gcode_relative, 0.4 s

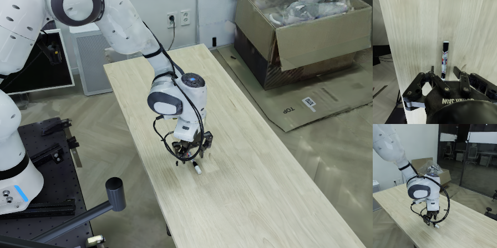R 553 -35 18, 0 0 -100, 100 0 0, 65. Camera 177 -853 1045, 29 66 -69, 92 -40 0

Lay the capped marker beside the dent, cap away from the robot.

G91 G1 X0.6 Y0.4 Z-0.3 A0.0 B0.0 C0.0 S66.3
